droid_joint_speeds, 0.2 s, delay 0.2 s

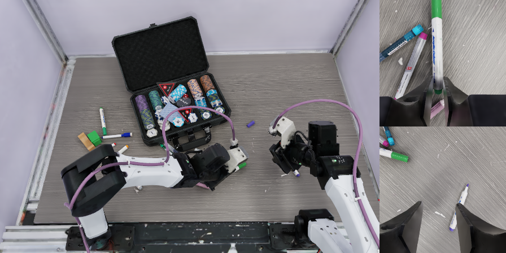R joints 2 46 34 -37 -24 -36, 219 -243 123, 57 43 -70, 70 -70 13, 44. L joints -65 101 55 -3 -3 -2, 183 -64 36, 32 -55 -77, -87 -49 -1, 12. Camera -159 8 951, 50 2 -86, -1 -100 -3

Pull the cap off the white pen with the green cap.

[0.47, 0.08, -0.01, 0.18, 0.16, -0.01, 0.48, 0.30, -0.30, 0.14, -0.48, 0.41, 0.31, 1.00]
